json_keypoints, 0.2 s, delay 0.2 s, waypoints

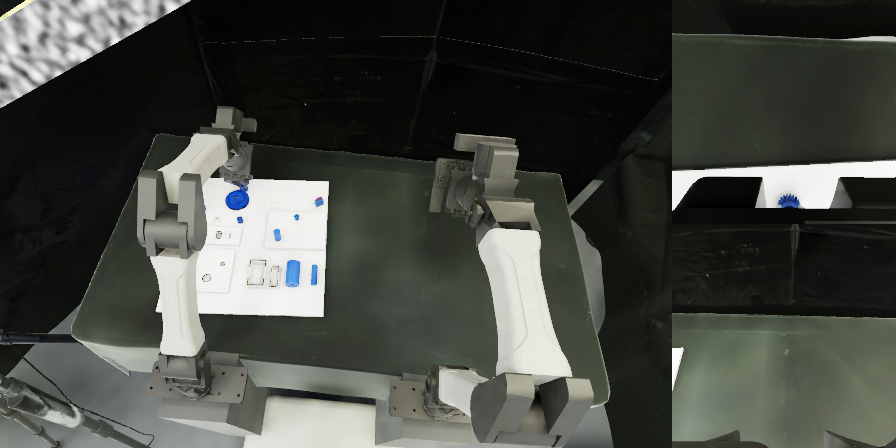R 345 -246 242, 76 0 -65, 0 -100 -1, 72. L 496 251 33, 43 1 -90, 0 -100 -1, 12. Camera -118 -25 899, 51 2 -86, 7 -100 3
{"right": {"points": [253.7, -246.3, 320.3, 344.8, -199.6, 242.6, 344.6, -291.8, 241.7]}, "left": {"points": [444.6, 249.8, 140.9, 496.5, 234.7, 32.6, 496.4, 266.7, 32.9]}}

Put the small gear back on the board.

{"right": {"points": [254.7, -246.3, 320.4, 344.6, -198.8, 241.4, 344.9, -292.6, 240.9]}, "left": {"points": [443.1, 248.6, 168.9, 495.6, 239.6, 60.9, 495.5, 259.6, 61.0]}}
